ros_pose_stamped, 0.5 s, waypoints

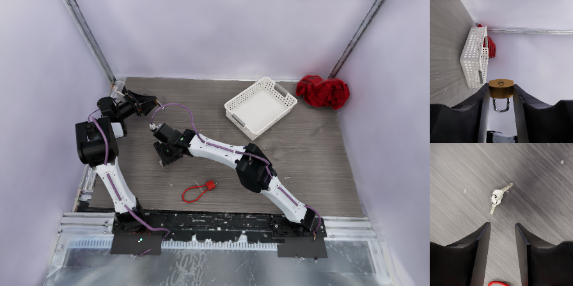R 255 222 44, 21 51 -83, 64 -72 -28, 34. L 485 286 157, 69 -72 -1, 2 1 100, 30. Camera -138 22 933, 48 0 -88, 1 -100 1
right_pose: {position: {x: 0.2553, y: 0.2221, z: 0.0438}, orientation: {x: -0.907, y: -0.307, z: -0.191, w: 0.217}}
right_gripper: {position: 0.0339}
left_pose: {position: {x: 0.4852, y: 0.2864, z: 0.1565}, orientation: {x: 0.656, y: 0.273, z: 0.255, w: 0.655}}
left_gripper: {position: 0.0296}

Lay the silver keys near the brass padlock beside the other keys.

right_pose: {position: {x: 0.2481, y: 0.1373, z: 0.0742}, orientation: {x: -0.872, y: -0.434, z: -0.143, w: 0.175}}
right_gripper: {position: 0.0341}
left_pose: {position: {x: 0.4848, y: 0.2859, z: 0.1568}, orientation: {x: 0.657, y: 0.272, z: 0.255, w: 0.655}}
left_gripper: {position: 0.0000}
